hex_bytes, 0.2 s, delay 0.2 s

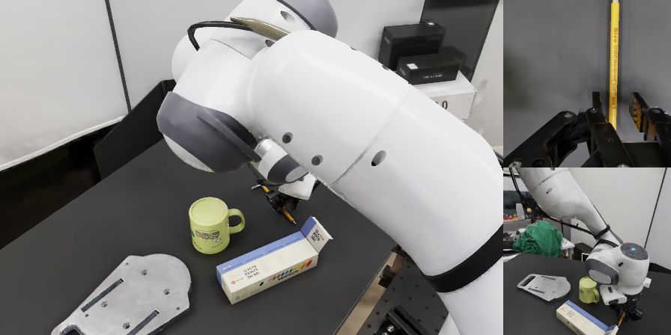R 82 825 779, -13 97 21, 86 0 50, 33. Camera 851, 0 67 74, 100 0 0

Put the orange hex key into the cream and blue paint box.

7F97FF81D800800800BBD
